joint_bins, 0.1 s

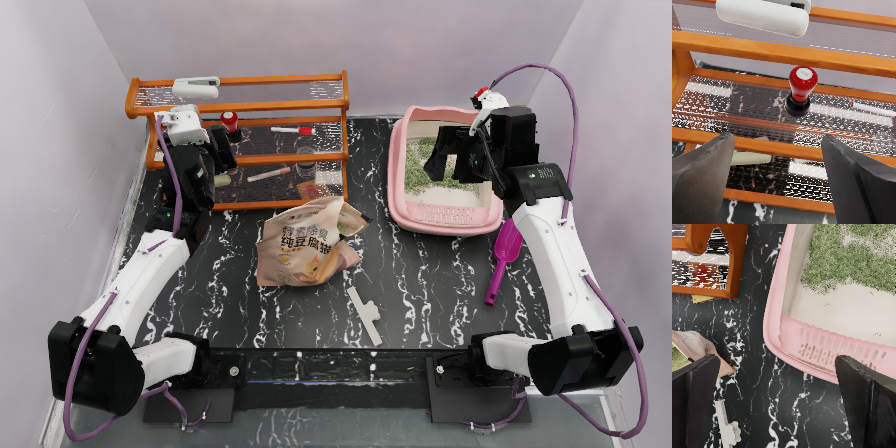R joints 8 72 77 -42 -10 10, 341 -221 300, 77 27 -58, 18 -96 -21, 87. L joints -13 67 51 10 -22 -6, 396 272 303, 98 16 -9, 17 -98 8, 66. Camera -181 8 963, 50 0 -86, 0 -100 0

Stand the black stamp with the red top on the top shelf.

128 128 128 128 128 128 255 129 147 128 166 131 130 192
